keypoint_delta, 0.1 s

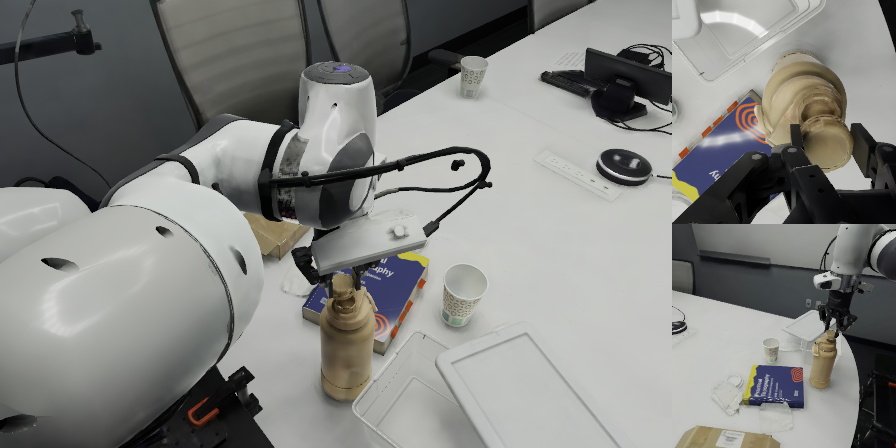R 10 604 484, 3 100 -2, -95 2 -32, 39. Camera 888, 0 70 71, 100 0 0

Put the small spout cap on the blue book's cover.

R499494496455502492529499516
